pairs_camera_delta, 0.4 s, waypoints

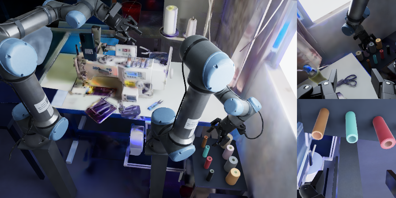R 340 220 1292, -54 64 55, 13 71 -70, 88. L -56 -306 1162, 82 55 15, -48 81 -34, 51. Camera 1242, 2 -70 -71

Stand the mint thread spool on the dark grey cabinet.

R: position x=+0 y=-2 z=-2 rotation rx=+0.0 ry=+0.0 rz=-0.1 | L: position x=+0 y=+0 z=+0 rotation rx=-0.1 ry=+0.0 rz=+0.0 grip=-1
